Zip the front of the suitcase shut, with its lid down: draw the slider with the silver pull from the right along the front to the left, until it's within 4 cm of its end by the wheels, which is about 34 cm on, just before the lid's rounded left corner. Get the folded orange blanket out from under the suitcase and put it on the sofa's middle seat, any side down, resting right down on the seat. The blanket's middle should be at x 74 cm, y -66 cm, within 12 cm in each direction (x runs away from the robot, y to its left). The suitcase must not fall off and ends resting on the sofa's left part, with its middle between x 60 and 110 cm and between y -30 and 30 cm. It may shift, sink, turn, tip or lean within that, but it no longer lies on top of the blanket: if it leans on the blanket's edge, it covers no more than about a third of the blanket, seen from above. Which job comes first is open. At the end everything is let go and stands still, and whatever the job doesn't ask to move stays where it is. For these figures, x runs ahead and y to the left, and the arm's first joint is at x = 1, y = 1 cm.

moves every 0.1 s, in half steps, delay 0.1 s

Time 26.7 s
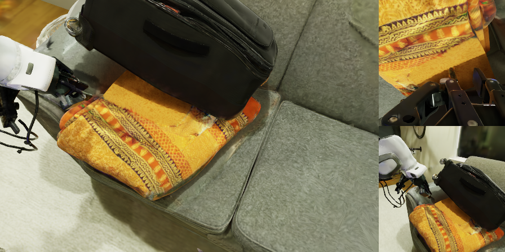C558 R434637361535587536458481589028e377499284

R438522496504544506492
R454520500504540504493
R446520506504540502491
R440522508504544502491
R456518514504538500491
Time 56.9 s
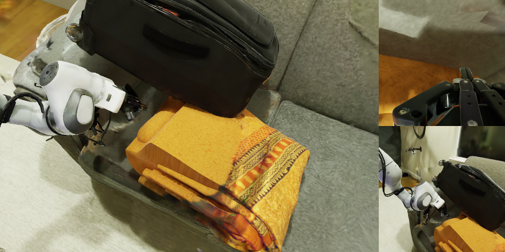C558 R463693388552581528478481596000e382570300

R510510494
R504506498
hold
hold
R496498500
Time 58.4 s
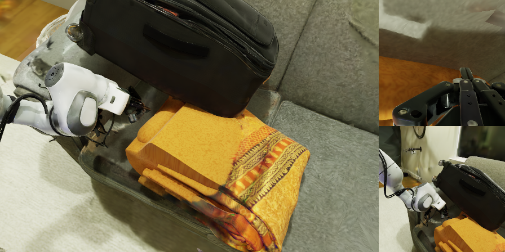C558 R465695387551582527479481596000e384572299

R530490458
R530486460502498498500
R528482460
R526482460500498496500
R524484458498498496500
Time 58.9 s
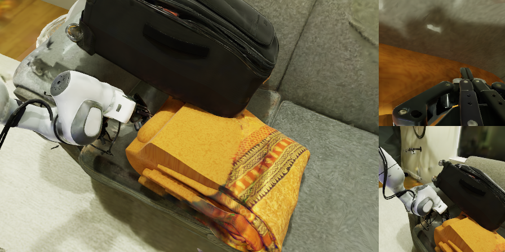C558 R470695380551582527479482596000e386570300

R534484448494500496500
R542486440494500496500
R552486430492502494500
R560486424492502494500
R566486420490502492500
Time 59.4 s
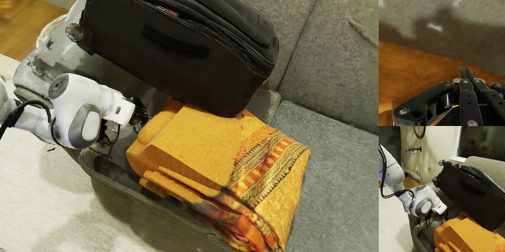C558 R470695377551582526477484596000e386567301

R574486414490502492500
R580486412490504492500
R586486408490504490500
R592486404490504490500
R598486402488504490500
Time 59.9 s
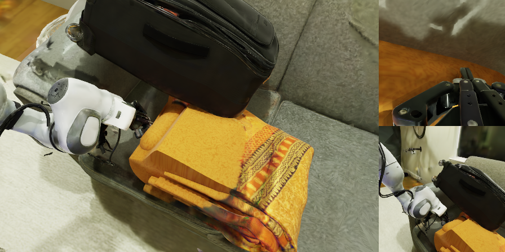C558 R471694371552582525475487596000e386565301

R602486401488506490500
R607484399488506490500
R610484401488506488500
R614484401490504488500
R616484403490504490500
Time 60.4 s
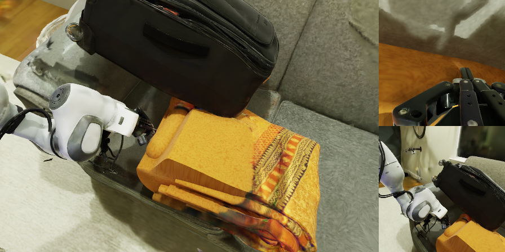C558 R474694365553582522475491596000e387563301

R620484403490504490500
R500500500500500500500
R500500500
R492500510
R494498510
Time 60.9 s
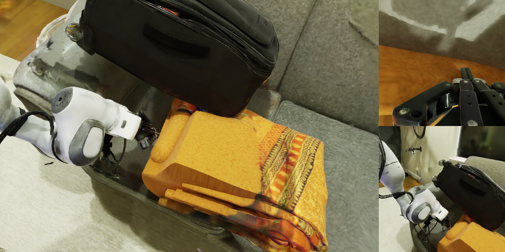C558 R476694362553582521474493596000e388562302

R496498510
R498498506
R502498504
R504500504
R504498504
R506498496
R510498486500502496500
R514496478
R516496470
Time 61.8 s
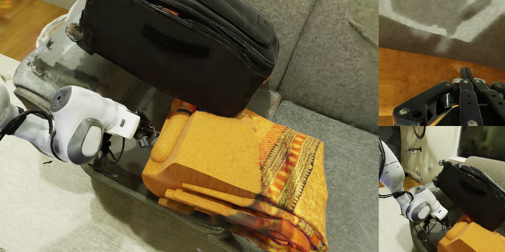C558 R475694363553582521474493596000e387562302

R518494466498502494500
R520494462498502494500
R524492456498502494500
R528488452500502492500
R532486448500502492500
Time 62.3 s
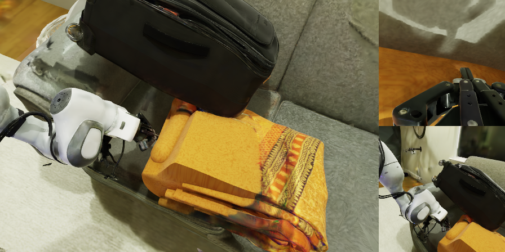C558 R475695360553582519474494596000e387562302

R536486444500502492500
R538486440498502492500
R542484438498504492500
R544484436498504492500
R546482432498504492500
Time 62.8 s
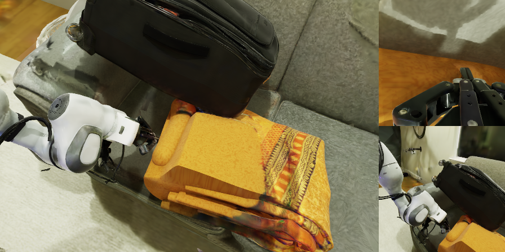C558 R476695357555581520474495596000e386562302

R548480432498504492500
R550480430498506492500
R554478430496504492500
R556478432496504492500
R558476432494504492500
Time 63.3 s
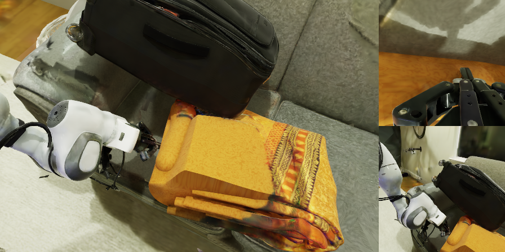C558 R478695352556581519474496596000e386562302

R560476434494504494500
R564474436494502494500
R566474436494502494500
R566474438494500494500
R566474442494500494500
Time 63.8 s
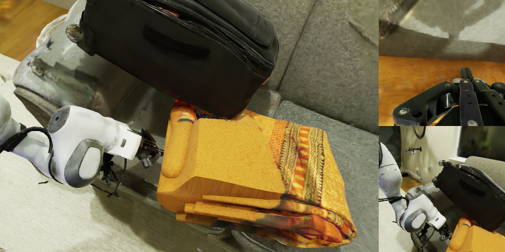C558 R480695345557580515476499597000e387562302

R566472444494498494500
R564472448494498494500
R562472452496498494500
R560472456496496494500
R560470460496496494500
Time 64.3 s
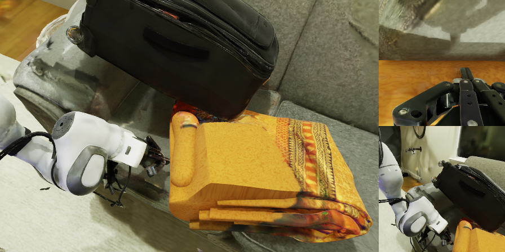C558 R485695337558580511477503597000e389561302

R558470462496496494500
R556470468498494494500
R552470474498494494500
R548470478500494494500
R546470482500494494500
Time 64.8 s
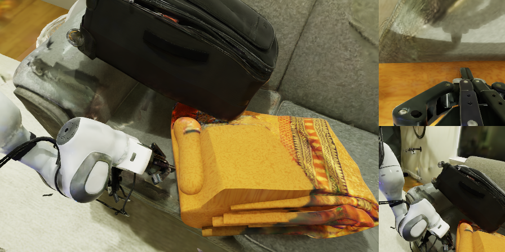C558 R489695332559580508478506597000e391561302

R544470484500494496500
R542470486500492496500
R540470490500492496500
R536470494502494496500
R534472498502494496500
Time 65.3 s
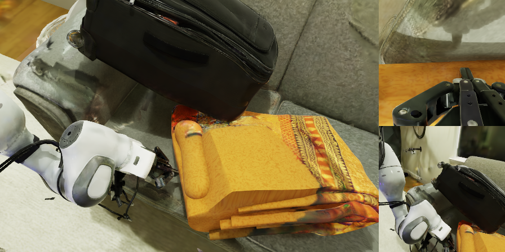C558 R491694329560580507478508597000e393560302

R530472502502494496500
R528472504502494496500
R528472506502494496500
R526474508504494496500
R524474510504494496500
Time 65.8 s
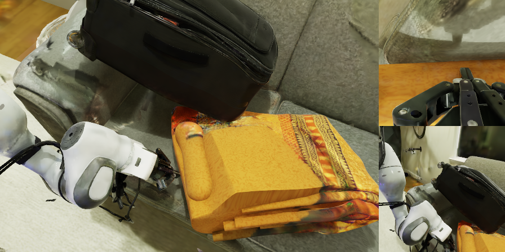C558 R492694327560580506478509597000e393560302

R522474512504494496500
R522474512504494496500
R522474512504494496500
R522474512504494496500
R520474512504494496500
R520474514504494496500
R520474514504494496500
R520474514504494496500
R520474514504494496500
R498478520504494496500
R476480528504494496500
R464482556508492498500
R454486580512492500500
R452494592514494502500
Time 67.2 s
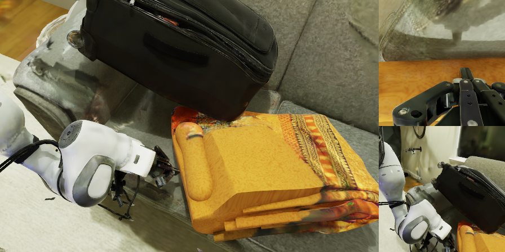C558 R491693331560579509475508596000e392560302

R456502596516496504500
R466508572512500504500
R468514572512500506500
R466520574510500508500
R468524562510500508500
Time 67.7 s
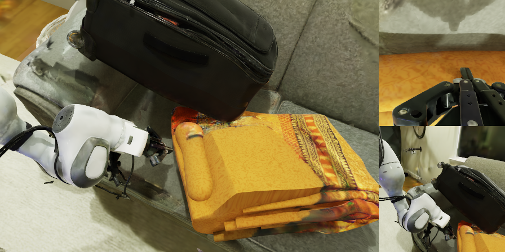C558 R485690347559579518470501595000e389559302

R466526570510500508500
R466530576512500508500
R472530564510500506500
R478532562510500506500
R486534558510500506500
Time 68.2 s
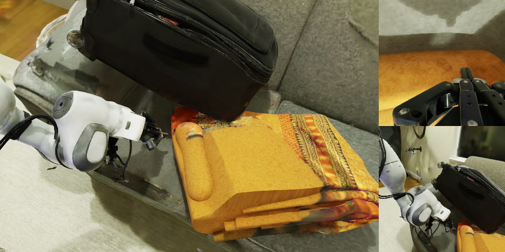C558 R481690361556579524467495594000e390561302

R506532538508502506500
R524532520504502504500
R532530502
R532528492
R526526490
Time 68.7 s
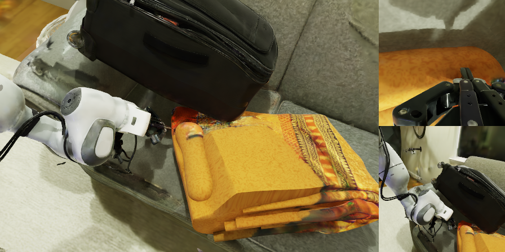C558 R484692366555579526468491594000e393564301

R524524488496498500500
R532524482
R540522478
R548522474
R558522468496500498500
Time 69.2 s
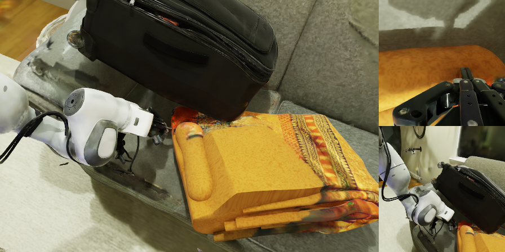C558 R485692366555579526468491594000e394564301

R566522464494500496500
R572522458494500496500
R580522454494502496500
R586522448494502496500
R590524444494502494500
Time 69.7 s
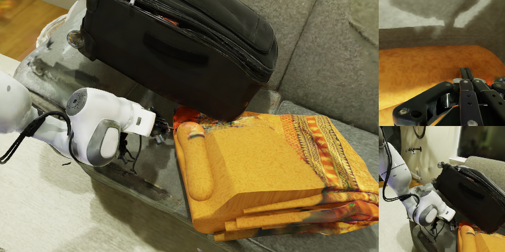C558 R487692366555579527467491594000e396564301

R592526440492502494500
R592526438492502494500
R592528436492502494500
R592530434492504494500
R592532430492504494500
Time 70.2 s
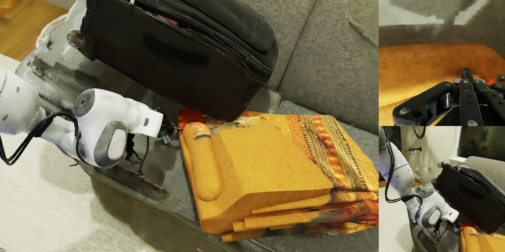C558 R493691364556578527467492594000e400565300

R592534430490504494500
R592534428490502494500
R592536426490502494500
R592538424488502492500
R500500500500500500500
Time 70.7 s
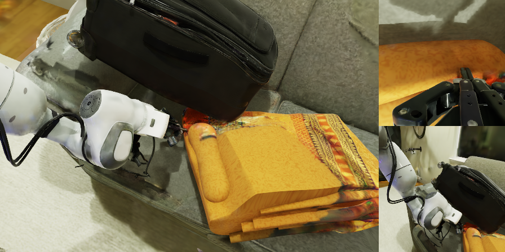C558 R496690363557578526467492594000e402564300

R500500500
R488500504
R488502504
R490502504
R470506506
R452508508
R446522516502500500500
R444534518502498498500
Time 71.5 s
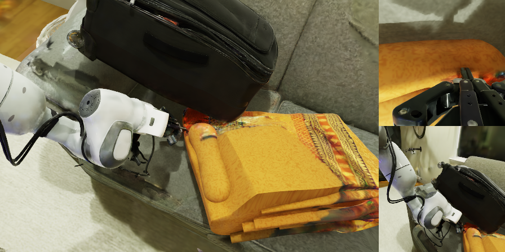C558 R494689365557578527466492594000e400566300

R456552518504498496500
R468564520506498494500
R480568524506496494500
R488570526508496494500
R502558518506496496500
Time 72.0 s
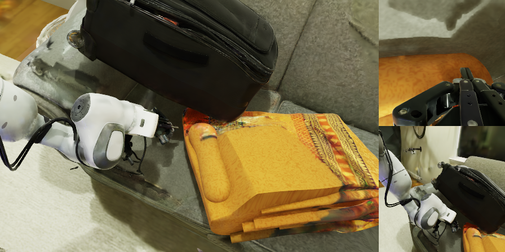C558 R489695368558576530463491593000e396572299

R516546510
R524536504
R528526496500500502500
R520520498
R504520500
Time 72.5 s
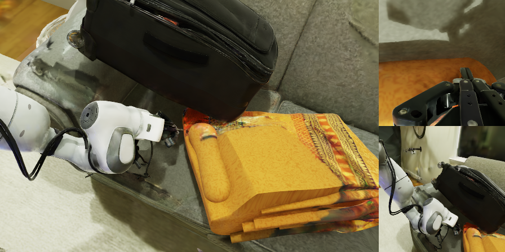C558 R493699369558575532462491592000e400578296

R502518500
R502518500
R500518500
R500518500
R502516500
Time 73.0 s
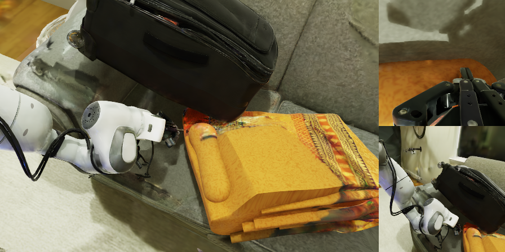C558 R494700369558575532462491592000e401578296

R500512500
R500508500
R498504498
R500504496
R498504496
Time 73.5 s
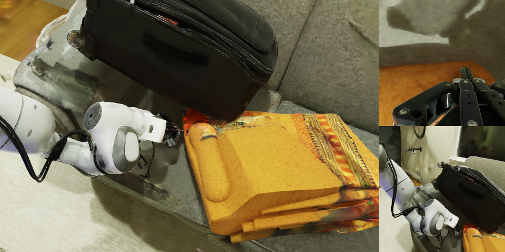C558 R494701369558575532462490592000e402580295

R498504496
R498504496
R498502496
R498502496
hold
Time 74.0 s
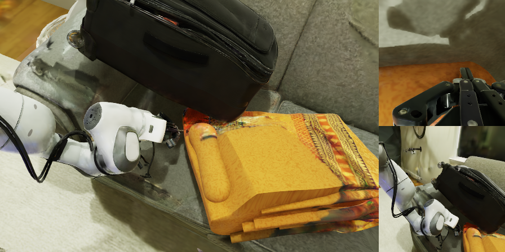C558 R494701369558575532462490592000e402580295

hold
hold
hold
R498496502
R498494504
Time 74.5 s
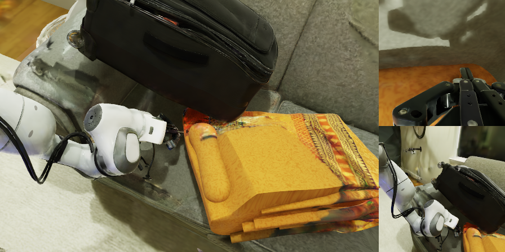C558 R494702368558576531462491592000e402580295

R498494504
R506494500500500504500
R514492494
R522490490500502508500
R528488488500502510500
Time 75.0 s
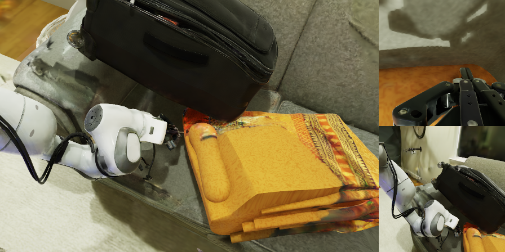C558 R494703368557576531462491592000e403580295

R534484488500502510500
R540480486500502510500
R546480482500502506500
R554480478
R560480474
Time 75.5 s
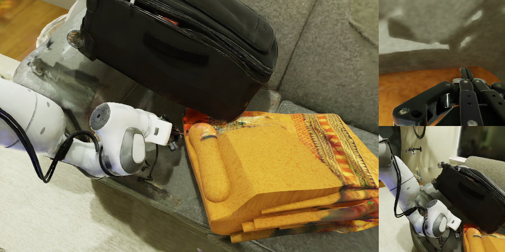C558 R495703367553579531463489592000e408576295

R568480470496500498500
R574480464
R582478462
R588478458
R594476456496504496500
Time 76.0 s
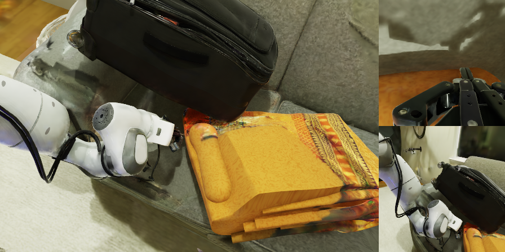C558 R496704366551580530463489592000e410575295

R596474456496504496500
R596474458496502496500
R592472462
R588470468
R584470472498502496500
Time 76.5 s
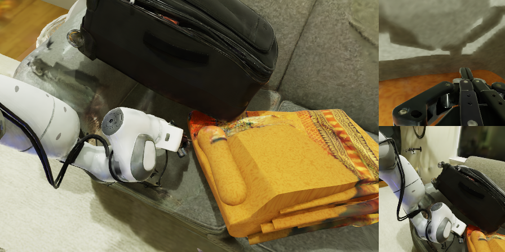C558 R502705360551581528464491593000e415575293

R582468478
R580468480498500496500
R578466482
R580466482
R580466482498500496500
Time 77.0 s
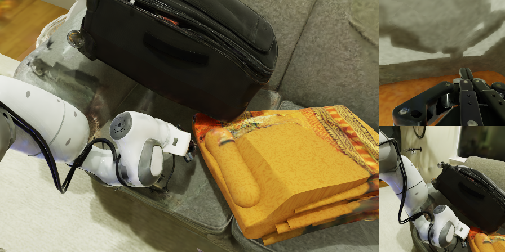C558 R507705357551582527464492593000e419575291

R574464486
R574464488
R574462490
R574462490
R576462490498502496500
